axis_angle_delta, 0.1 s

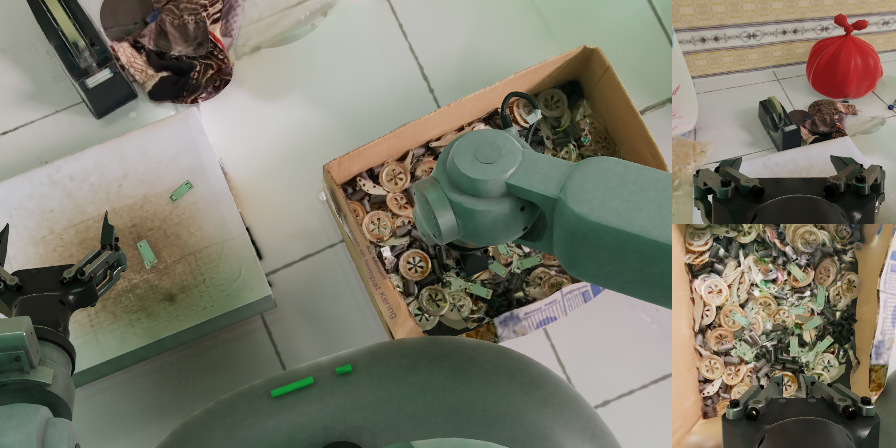R 297 -174 106, 0 1 -100, -99 -15 -1, 19. L 411 209 238, 78 -13 -61, -15 -99 1, 97. Camera 130 3 1272, 19 -6 -98, -27 -96 0

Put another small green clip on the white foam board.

right position: -0.6 -0.9 -2.8; rotation: -0.17 0.74 -0.65 0.5
